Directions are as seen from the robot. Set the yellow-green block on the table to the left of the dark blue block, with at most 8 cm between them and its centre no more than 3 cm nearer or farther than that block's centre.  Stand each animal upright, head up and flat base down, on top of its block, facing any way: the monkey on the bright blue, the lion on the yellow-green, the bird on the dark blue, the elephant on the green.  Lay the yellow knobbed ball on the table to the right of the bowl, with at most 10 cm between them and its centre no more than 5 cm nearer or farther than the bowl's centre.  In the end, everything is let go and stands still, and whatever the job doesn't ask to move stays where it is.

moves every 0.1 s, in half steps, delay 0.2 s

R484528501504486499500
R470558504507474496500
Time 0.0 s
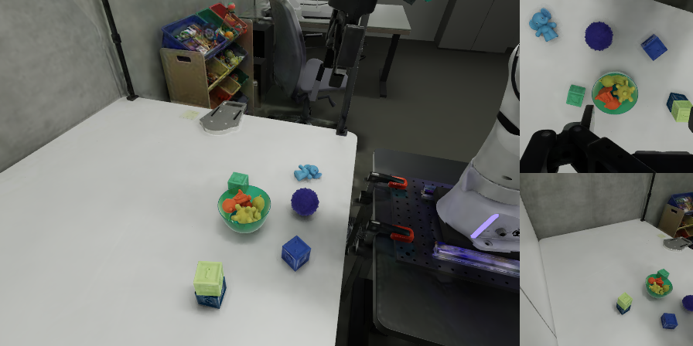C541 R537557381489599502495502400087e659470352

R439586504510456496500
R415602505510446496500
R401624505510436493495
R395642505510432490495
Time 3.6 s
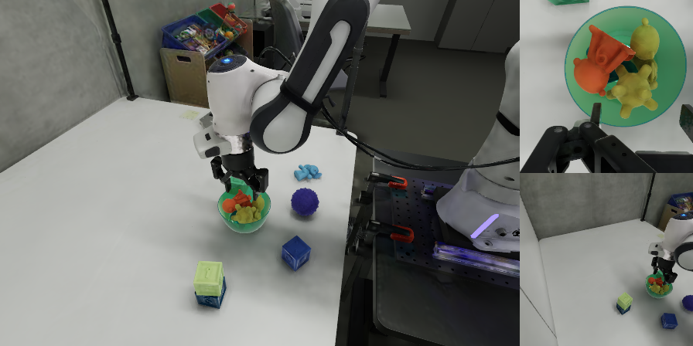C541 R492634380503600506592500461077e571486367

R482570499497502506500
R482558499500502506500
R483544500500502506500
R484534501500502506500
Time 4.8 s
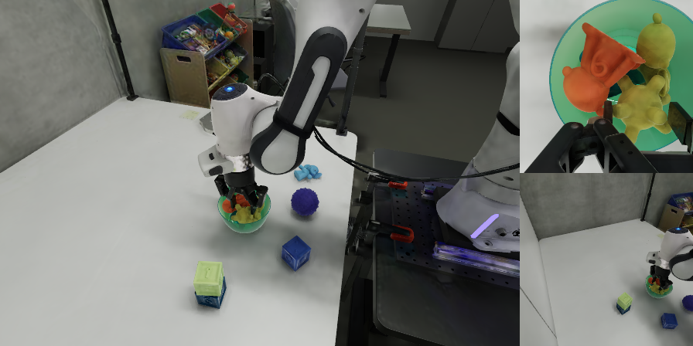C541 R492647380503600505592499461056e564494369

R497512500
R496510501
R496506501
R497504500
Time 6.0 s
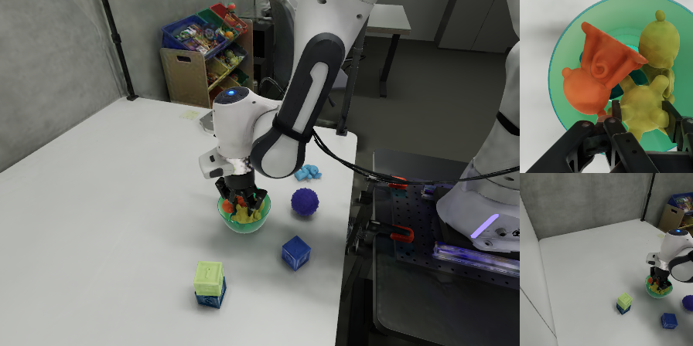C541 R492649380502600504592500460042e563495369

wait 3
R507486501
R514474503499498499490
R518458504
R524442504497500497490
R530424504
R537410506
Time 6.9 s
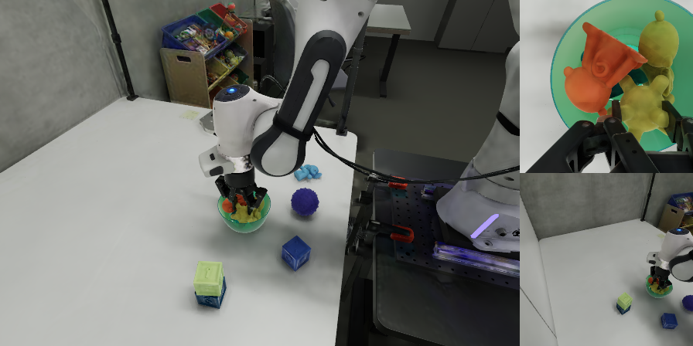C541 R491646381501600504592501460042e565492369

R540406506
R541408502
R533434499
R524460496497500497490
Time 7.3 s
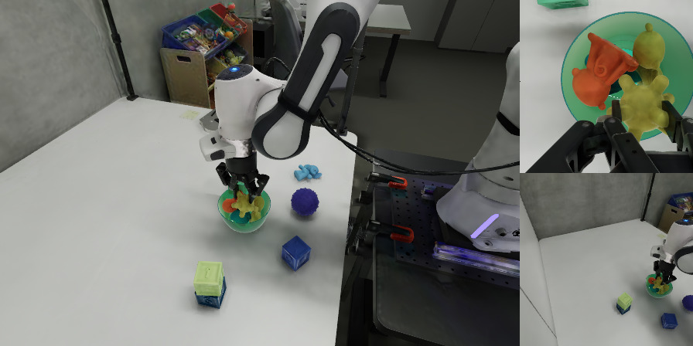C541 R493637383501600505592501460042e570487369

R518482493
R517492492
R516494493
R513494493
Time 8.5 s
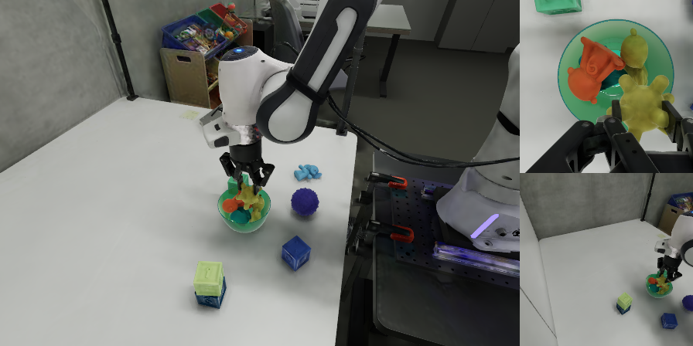C541 R496630383502600503591500460042e576482369

hold
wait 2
R506496523497514492490
R511490545493528484490
R515482578492546475490
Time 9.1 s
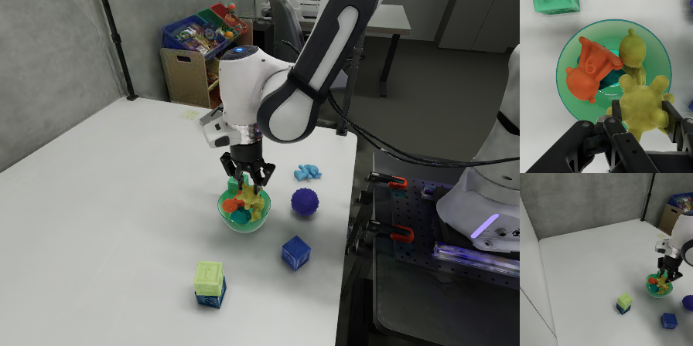C541 R497630382503600503591499459042e576482369

R515474603490556467490
R514484616492562463490
R512502620493566459490
R507534612497562458490
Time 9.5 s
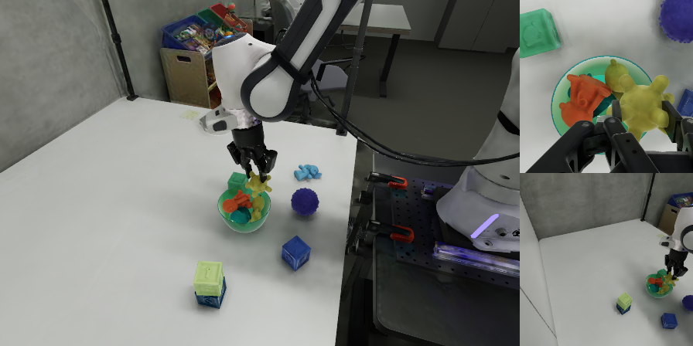C541 R503625395519598495578482441042e576483374

R502558605500558458490
R498588600503554458490
R497608599506554458490
R493620589507546462490
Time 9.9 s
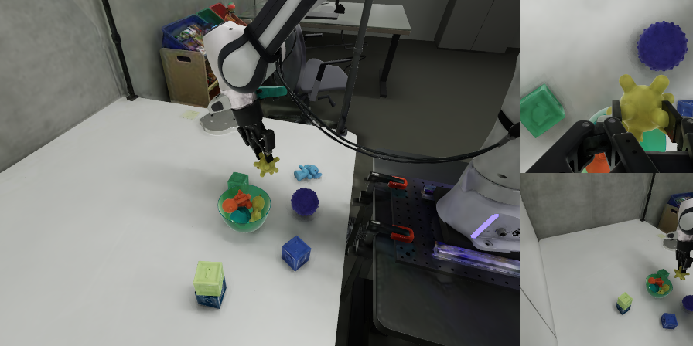C541 R508625409534593486557468424042e571490381

R491624579509540466490
R479620561510528479490
R466612545511518489490
R466598528511512494490
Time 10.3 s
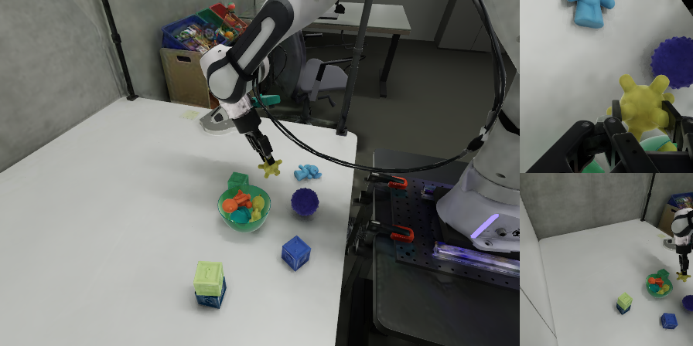C541 R511641422547585478532460414042e561507389

R470586515508508497490
R476570510508508497490
R480558508507506499490
R480548508507506499490
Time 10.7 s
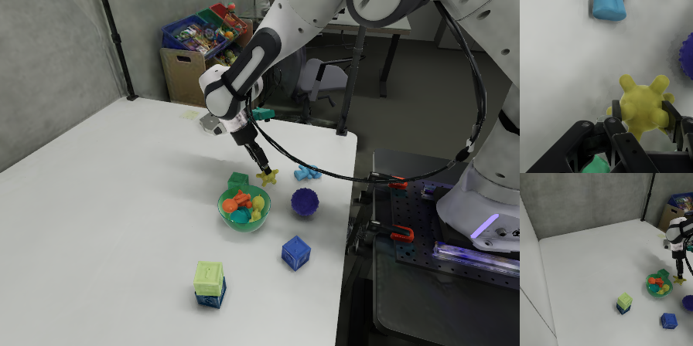C541 R509652424548585478529461413042e557518392

R482542507507506499490
R490530507506504497490
R500520506506500494490
R500516506506500494526
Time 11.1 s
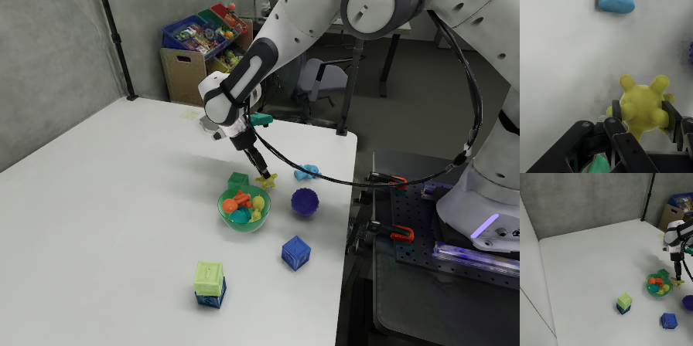C541 R508655425548585478529461413042e556522392

R499514507506500494526
R497514508506500497526
R497516508506500497519
R497516508506500497509
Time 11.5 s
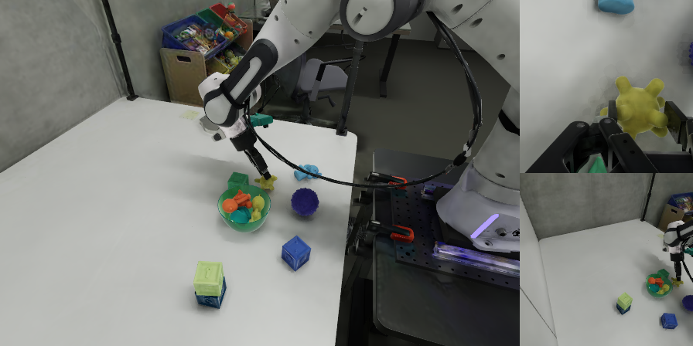C541 R509655424549584477529460413059e556522392

R497516508506500497500
R497516508506500497500
R499514507506500497500
R499510507506500497500
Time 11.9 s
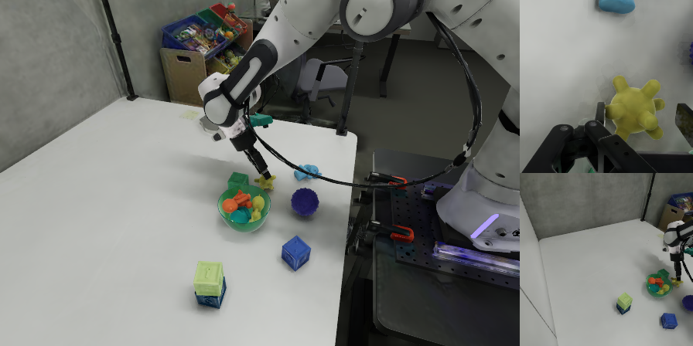C541 R508655424549584477529460413068e556523392

R499506504
hold
hold
R501496501
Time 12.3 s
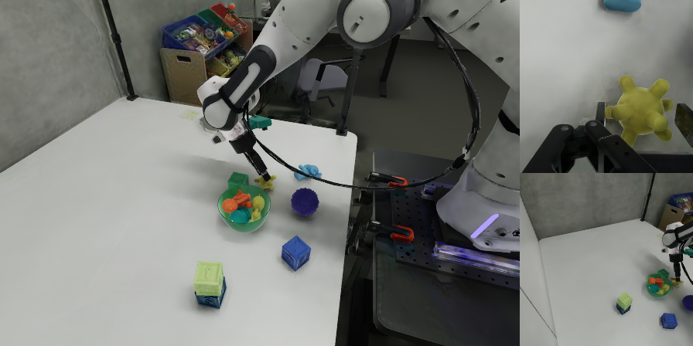C541 R508657425550584479528462412068e555525392

R503496500
R503496500
R503496497
R503498497
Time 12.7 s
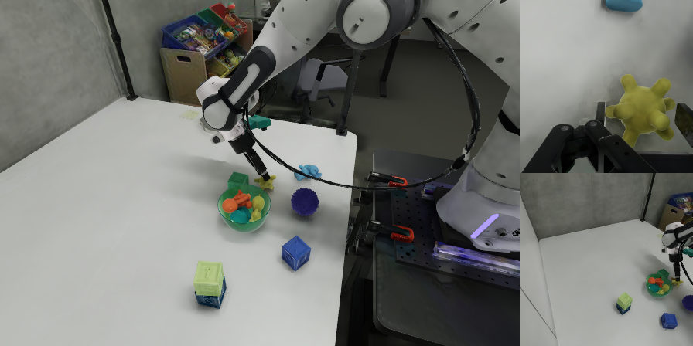C541 R508657426550584480528462412068e555525391

R503498497
R501498499
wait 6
R487472507
R472446514501500501500
R462430521
R459426524
R473448518500502508500
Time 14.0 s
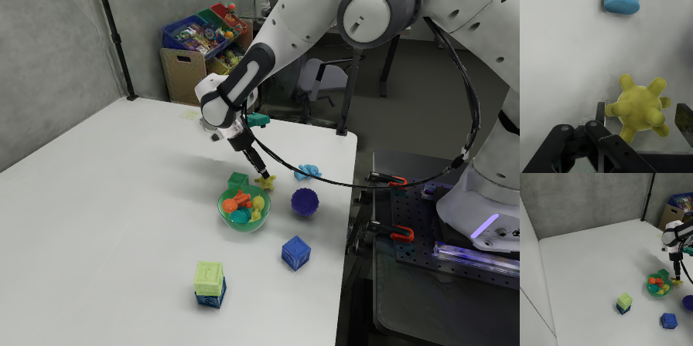C541 R506652427550584480528462412068e555524391

R487474510497502517500
R518494510496504530500
R541504513494502542500
R578508516493504558507
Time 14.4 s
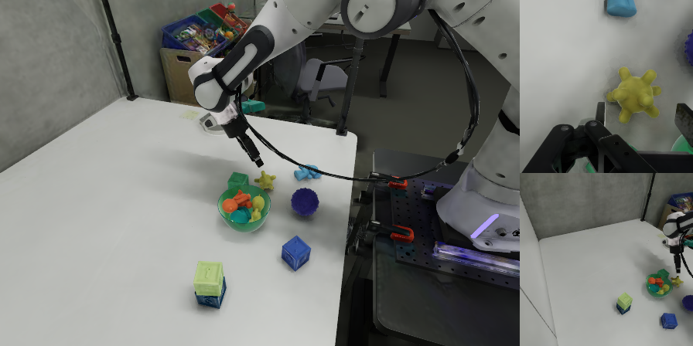C541 R502646429547586481529464411068e557519392

R607502517493504569507
R637498519494504582509
R658492518497504588500
R667500506495504583508
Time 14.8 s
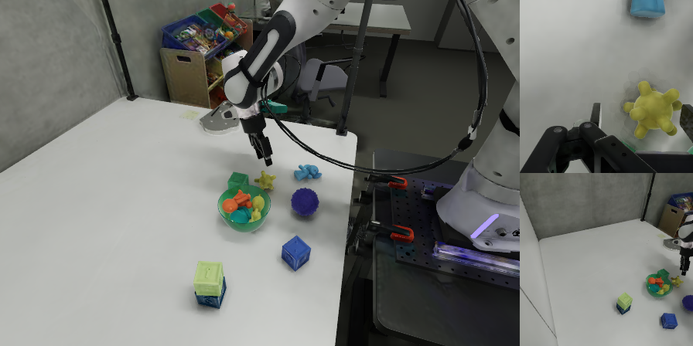C541 R510650435522595478536471411075e566507397

R637496499501504561500
R620502499503502554500
R582500500506500542500
R572502504504500547500
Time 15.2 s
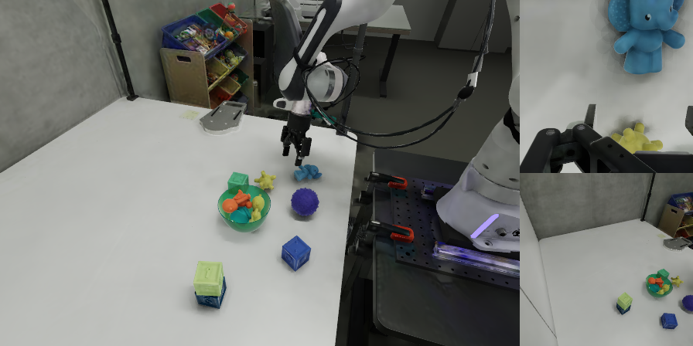C541 R534652438481594473541483411083e592495411

R554500511506500537500
R562506520506504545500
R552510516503504545500
R547510507500502548500
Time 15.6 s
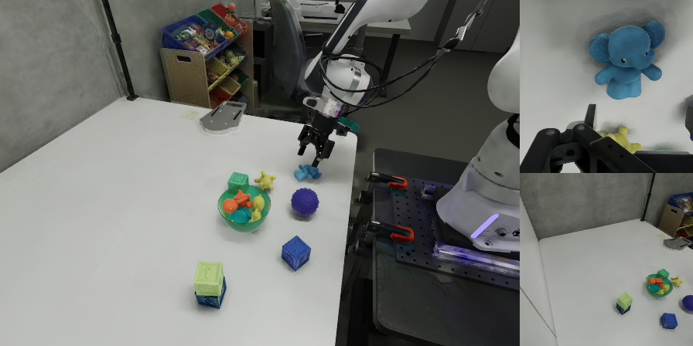C541 R544651438462588472544491410083e612496421

R531508520503502534500
R513504530507504521500
R494502525507502510500
R483498517507500504500
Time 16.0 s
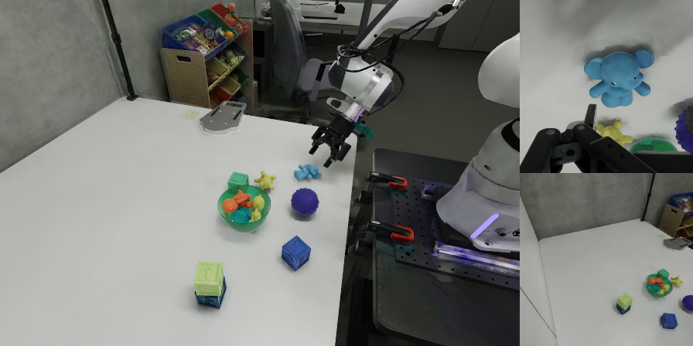C541 R552652439447580472543497410083e630500427

R483500514507498501500
R489502511507500501500
R494506514506500500500
R497506514506500500500
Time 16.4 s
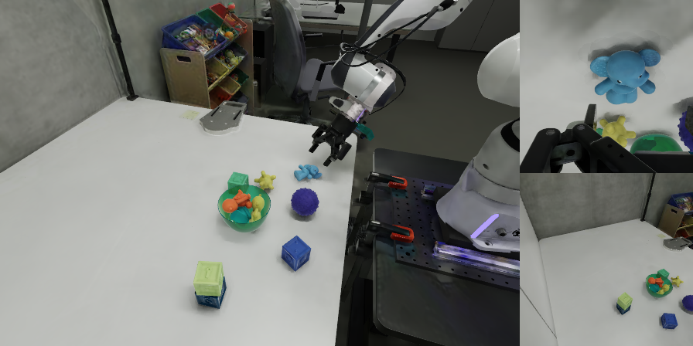C541 R550651440445579472544499410083e633502427

R499508513
R499508510
R499508504
R499506501
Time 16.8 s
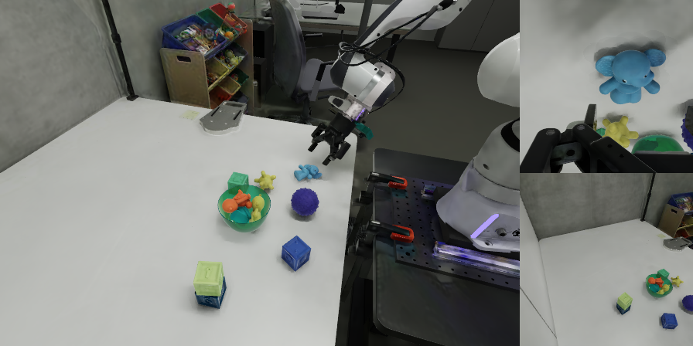C541 R550651442445579474544501410083e633502427

R500504500
hold
R504502501
R504500501
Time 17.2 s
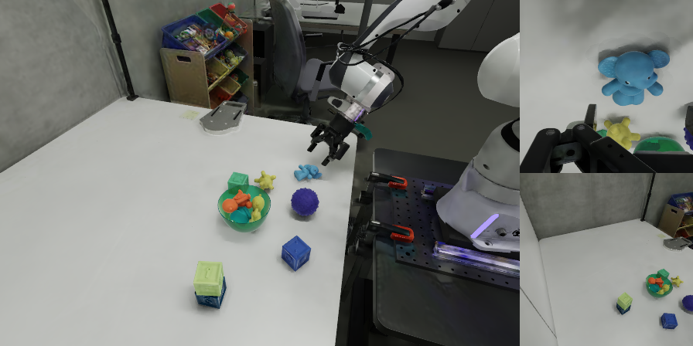C541 R549652442445579475544501410083e633502428

hold
hold
hold
hold
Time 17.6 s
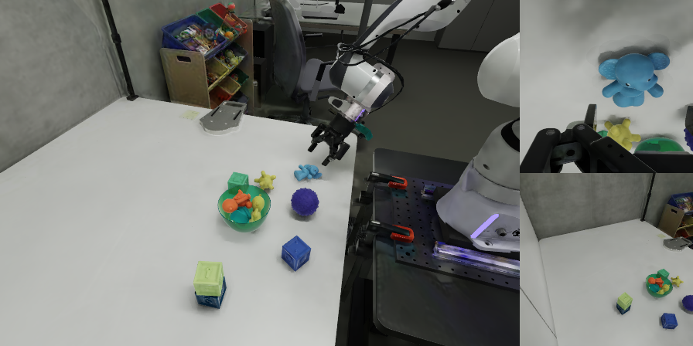C541 R550652442445580475543501410083e632503428

R490518499501502499500
R480536500503504497500
R469552494
R459562487
R459564484
R460560486
R467550493
